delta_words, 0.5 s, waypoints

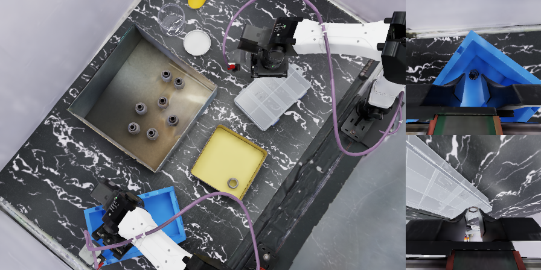R 222 970 327, 2 100 1, 0 -1 100, 28. L -222 960 -155, -40 67 -63, -80 9 60, 43. Camera 1027, 0 99 14, 100 0 0

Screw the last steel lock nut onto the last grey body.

R tipleft 1 close 28 L right 1 down 20 away 1 cw 1 close 1
